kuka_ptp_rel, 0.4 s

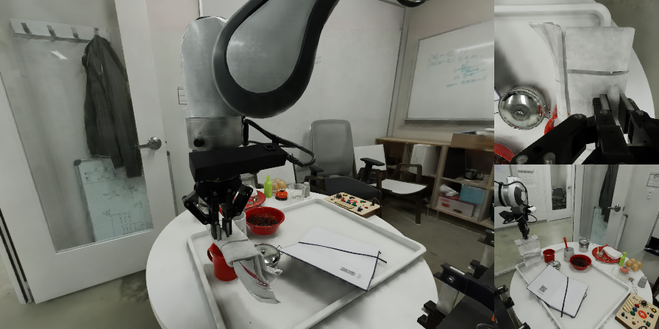R joints 19 28 20 -121 -17 146 54, 449 369 226, 1 -1 -100, 5 100 -1, 9. Camera 132 481 442, 85 -46 -25, -48 -88 -3

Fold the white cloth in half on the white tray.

PTP_REL {A1 0.08, A2 -0.09, A3 -0.08, A4 -0.12, A5 0.04, A6 0.04, A7 0.00}
GRIP(0.0)
